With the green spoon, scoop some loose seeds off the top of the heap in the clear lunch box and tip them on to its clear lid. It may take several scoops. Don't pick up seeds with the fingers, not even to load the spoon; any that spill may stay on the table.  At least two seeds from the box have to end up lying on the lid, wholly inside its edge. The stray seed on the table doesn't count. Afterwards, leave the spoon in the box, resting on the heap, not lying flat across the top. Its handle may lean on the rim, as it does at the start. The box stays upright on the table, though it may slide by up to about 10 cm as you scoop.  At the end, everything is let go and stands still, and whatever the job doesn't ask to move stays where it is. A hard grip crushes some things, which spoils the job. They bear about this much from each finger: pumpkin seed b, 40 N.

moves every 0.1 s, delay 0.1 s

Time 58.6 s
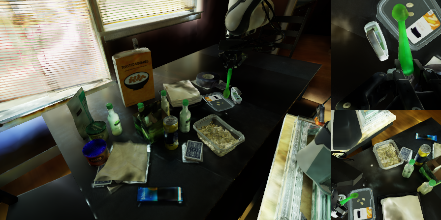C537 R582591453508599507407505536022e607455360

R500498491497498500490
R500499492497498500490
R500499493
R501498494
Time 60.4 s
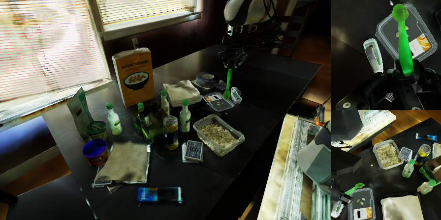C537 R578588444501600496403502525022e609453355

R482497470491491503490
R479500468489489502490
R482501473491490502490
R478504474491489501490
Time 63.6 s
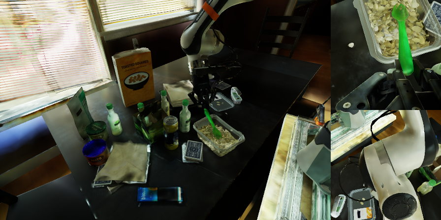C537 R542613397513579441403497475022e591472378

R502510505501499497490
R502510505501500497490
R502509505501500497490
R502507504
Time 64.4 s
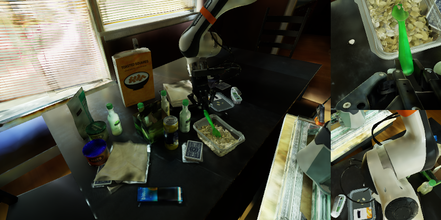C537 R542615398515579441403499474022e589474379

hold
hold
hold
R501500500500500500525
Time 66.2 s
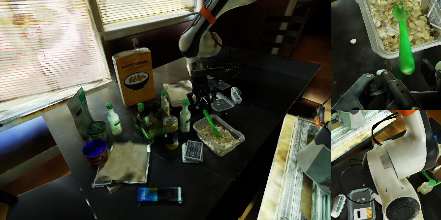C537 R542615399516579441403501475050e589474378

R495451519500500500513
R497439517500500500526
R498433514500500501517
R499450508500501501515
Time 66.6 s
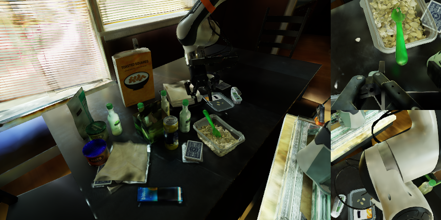C537 R541603404517580442404501474069e590471376

R499469502499501501508
R498487497
R498497494497501501500
R498499495497502502500
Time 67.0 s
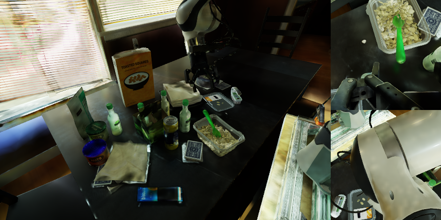C537 R541593407518580443404502473080e592467372

R497500495497502502500
R497500496498502502500
R498500497
R499500498
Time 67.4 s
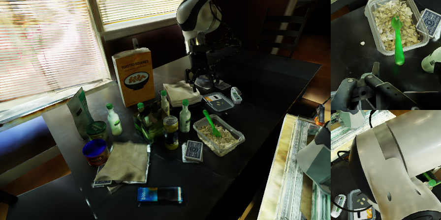C537 R540593406516580442403501474080e593467372

R499500498
hold
hold
hold
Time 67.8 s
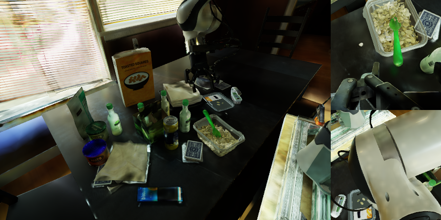C537 R540593406516579441403501475080e593467373

hold
hold
hold
hold
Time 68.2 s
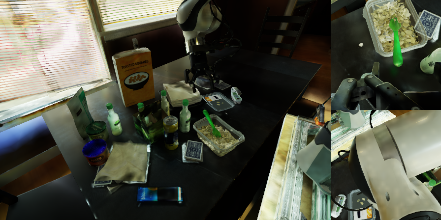C537 R540593405516579441403501475080e593467373

hold
hold
hold
hold
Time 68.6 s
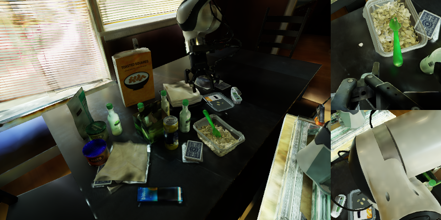C537 R540593405516579441403500475080e593467373

hold
hold
hold
hold
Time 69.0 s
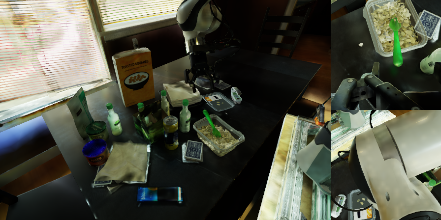C537 R540593405516579441403500475080e593467373

done
